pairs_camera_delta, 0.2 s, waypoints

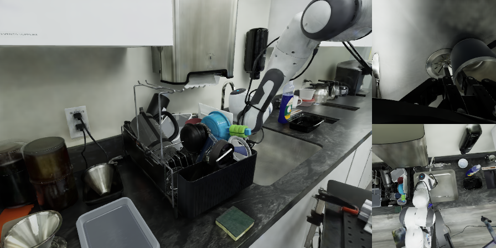R 281 155 1009, 18 86 48, -73 -21 65, 19. Camera 446, -1 -94 -35

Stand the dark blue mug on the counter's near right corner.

position x=-2 y=-4 z=+2 rotation rx=+0.8 ry=-0.6 rz=+0.5 grip=-19
